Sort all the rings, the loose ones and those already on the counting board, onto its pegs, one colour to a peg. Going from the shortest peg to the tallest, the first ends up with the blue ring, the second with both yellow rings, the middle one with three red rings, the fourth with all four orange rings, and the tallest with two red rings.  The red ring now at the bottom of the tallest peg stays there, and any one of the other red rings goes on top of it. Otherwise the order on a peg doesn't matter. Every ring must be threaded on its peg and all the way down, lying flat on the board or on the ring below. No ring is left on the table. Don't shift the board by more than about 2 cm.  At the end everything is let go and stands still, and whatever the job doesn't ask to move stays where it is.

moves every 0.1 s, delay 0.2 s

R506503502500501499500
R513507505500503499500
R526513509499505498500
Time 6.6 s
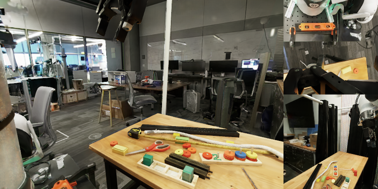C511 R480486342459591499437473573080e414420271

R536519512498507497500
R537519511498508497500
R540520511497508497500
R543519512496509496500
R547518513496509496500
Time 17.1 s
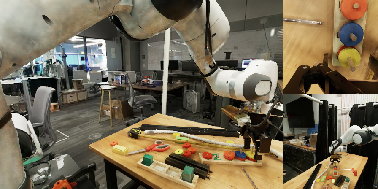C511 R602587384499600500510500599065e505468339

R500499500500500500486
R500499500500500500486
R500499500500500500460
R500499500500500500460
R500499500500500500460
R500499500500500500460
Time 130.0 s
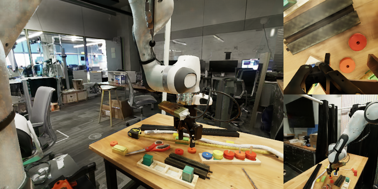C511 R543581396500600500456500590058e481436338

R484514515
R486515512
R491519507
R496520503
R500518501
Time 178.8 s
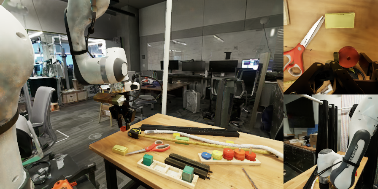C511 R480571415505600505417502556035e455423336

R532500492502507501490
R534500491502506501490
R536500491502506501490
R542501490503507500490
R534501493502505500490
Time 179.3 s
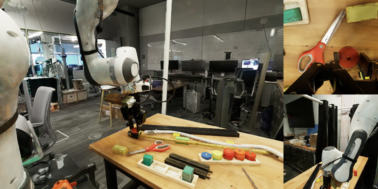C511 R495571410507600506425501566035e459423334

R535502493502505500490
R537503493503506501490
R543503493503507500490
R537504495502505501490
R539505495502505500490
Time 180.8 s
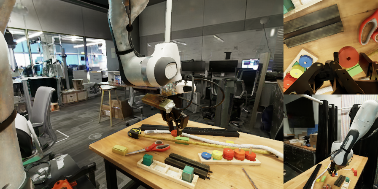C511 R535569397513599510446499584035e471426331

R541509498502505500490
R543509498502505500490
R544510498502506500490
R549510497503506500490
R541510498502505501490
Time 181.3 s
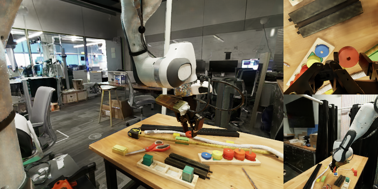C511 R549569393516598511454497589035e476428331

R543510497502505501490
R545510496502505501490
R549510495503506501490
R540511497502505501490
R541511496502505501490
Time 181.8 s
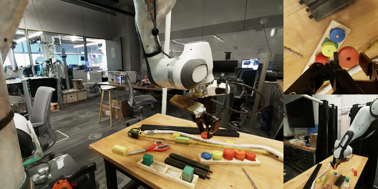C511 R564569389519597513462495592035e481431330

R543511496502506501490
R545511496502506502490
R539511497501505502490
R535514497501504502490
R530515499501503502490
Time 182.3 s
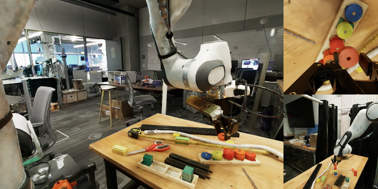C511 R578569385523596513471494595035e486435330

R526516500501503503490
R523515500501503503490
R521514501501503503490
R515513502501502503490
R511515503501501503490
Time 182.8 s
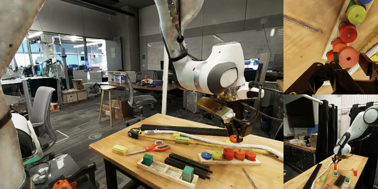C511 R586570383524596513475493597035e490439331

R508518503501500503490
R507519503501500503490
R507520503501499503490
R507520504501499503490
R506517505
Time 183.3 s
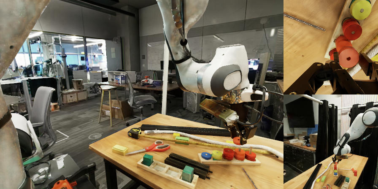C511 R588572383524596513477493597035e492441331

R506514505
R505512506
R505511506
R504510505
R504511505
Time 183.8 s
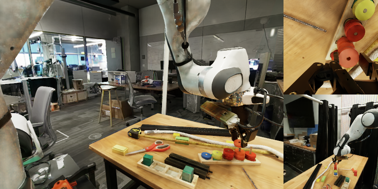C511 R589574383524596513477493597035e494443332

R503510504
R502508503
R501504502
hold
R499498500
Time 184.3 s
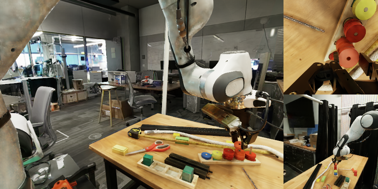C511 R590577384522596514476491597035e495444332

R499497500
R498498499
R498498499
R498498499
R498498499
R498498499
R498498499
R498498499
R498500499
R498502499
R499503499
R499504500
R500505500
R500505500
R500505500
R500505500
R500506500
R501506500
R501505501
R502503501
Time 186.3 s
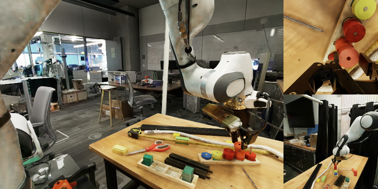C511 R590578384521597514476491597035e496445332

R503502502
R504501502
R504501503
R505501503
R505501503
R505501503
R505502503
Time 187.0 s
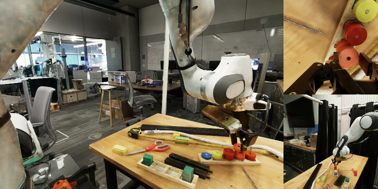C511 R590579384521597514476491597035e496446332

R505502503
R504503502
R503503502
R503503502
R503504502
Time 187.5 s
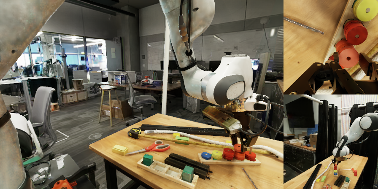C511 R590579384521597514476491597035e497447333

R503504502
R503504502
R503504502
R503504502
R502504501
R501503500
R500502500
hold
R500497500
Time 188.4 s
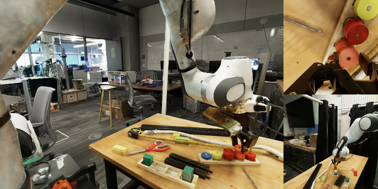C511 R591581385522597514476491597035e497448333

R500498500
R500498500
R500498500
R500498500
R500498500
R500498500
R500498500
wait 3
R499499499499500502490
R499499499498500504490
R500500498497500506490
R500501497496500508490
R501502496495500508490
R502504496494500509490
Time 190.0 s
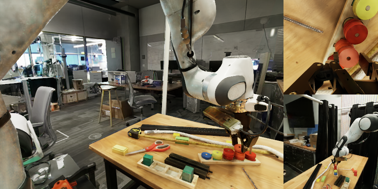C511 R591580385518597513476491597035e497448333

R503507496493500509490
R504509496493500510490
R505510496494500507490
R505509496495501504490
R505509496496501502518
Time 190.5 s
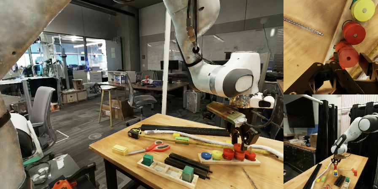C511 R591579385508599509476493597035e498449333

R503509495497501501518
R502508495497501501518
R502507495497501501512
R502505496497501501500
R502503497
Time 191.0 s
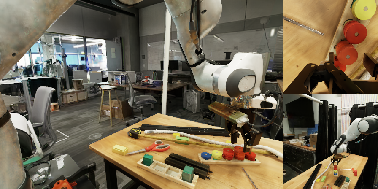C511 R591580385506600508477494597053e499451334

R501501499
R500500500
hold
hold
hold
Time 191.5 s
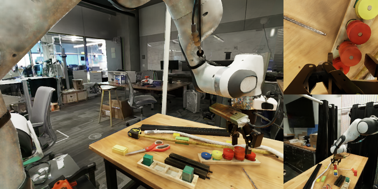C511 R592581384506600505477496597053e500453334

hold
R500493499
R499486499
R497470499500500500527
R494455498500500500527
R484446493498499503524
R474443489496499505516
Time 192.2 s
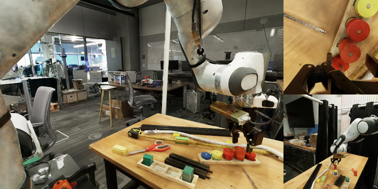C511 R593577384506600505477497597064e498450334

R469452487496499506508
R469463487496499505500
R475478489498499503500
R481490491
R486497493
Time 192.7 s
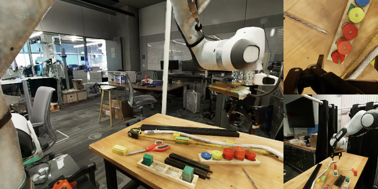C511 R587560382501600500476500597080e493442332

R489499494
R490498496
R491497497
R493496498
R495496499
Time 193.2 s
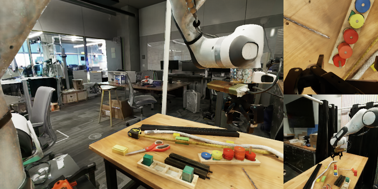C511 R585560381499600500476500597080e491440331

R498497500
hold
R502501501
R502502501
R502502501
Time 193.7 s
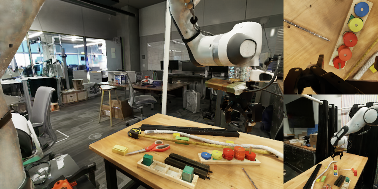C511 R583559380500600500476500597080e490438330

R502502501
R502501501
R502501501
R502501501
R502502501
R502501501
R502501501
R502501501
R502501501
R502501501
R502501501
R502501501
R502501501
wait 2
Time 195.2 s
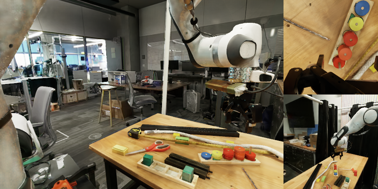C511 R584560381500600500476500597080e490439330

done
